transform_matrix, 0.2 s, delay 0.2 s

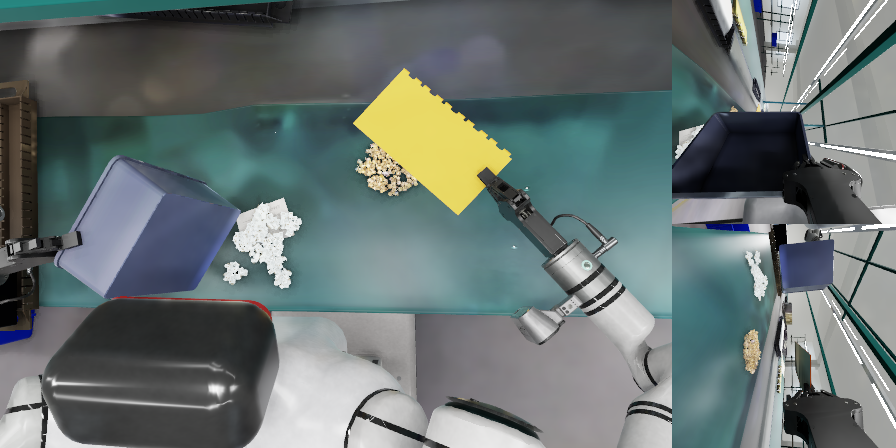R 264 -291 163, 76 64 -11, 8 7 99, 2. L 174 222 296, 24 -96 10, 2 11 99, 5. Camera 155 -185 843, 7 15 -99, 0 -99 -15
right matrix: -0.645 0.077 0.760 0.264 0.764 0.074 0.641 -0.291 -0.006 0.994 -0.107 0.163; gripper: 0.002
left matrix: 0.970 0.015 0.244 0.174 0.241 0.108 -0.964 0.222 -0.041 0.994 0.101 0.296; gripper: 0.005

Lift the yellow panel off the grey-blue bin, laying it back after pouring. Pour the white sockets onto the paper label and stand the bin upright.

right matrix: -0.645 0.078 0.760 0.264 0.764 0.074 0.641 -0.291 -0.006 0.994 -0.107 0.163; gripper: 0.000
left matrix: 0.982 -0.169 0.086 0.156 0.076 -0.067 -0.995 0.230 0.174 0.983 -0.053 0.295; gripper: 0.000
